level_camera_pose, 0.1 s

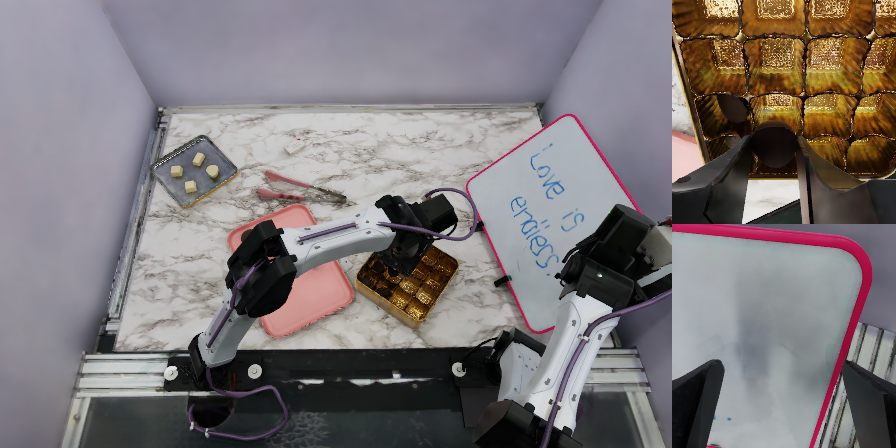R 532 734 319, 82 50 29, 33 0 -94, 88. L 133 861 385, 18 95 26, 80 1 -60, 32. Camera 953, 0 87 50, 100 0 0
R633684330582550529533500406088 L533715346518595526580501440032

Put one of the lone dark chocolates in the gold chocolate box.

L534715347519594527580501440021
